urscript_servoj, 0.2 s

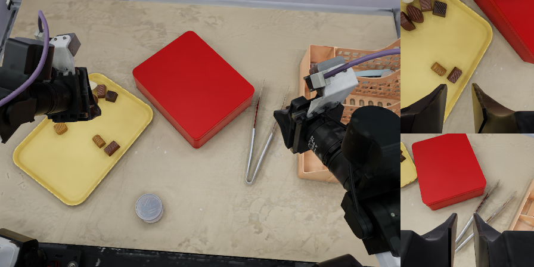R joints 20 47 46 -19 -8 0, 278 -176 263, 82 45 -35, 46 -88 -4, 18. L joints -14 74 58 -36 4 -19, 306 207 155, 55 -21 -81, 0 -97 25, 32. Camera -3 -43 808, 38 2 -92, 7 -100 1
servoj([0.3473, 0.8263, 0.8108, -0.3240, -0.1448, -0.0070]) # right
rq_move(202) # right
servoj([-0.2438, 1.2954, 1.0099, -0.6367, 0.0681, -0.3349]) # left
rq_move(160) # left

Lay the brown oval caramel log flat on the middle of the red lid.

rq_move(201) # right
servoj([-0.2623, 1.2943, 1.0378, -0.7256, -0.0643, -0.5612]) # left
rq_move(161) # left
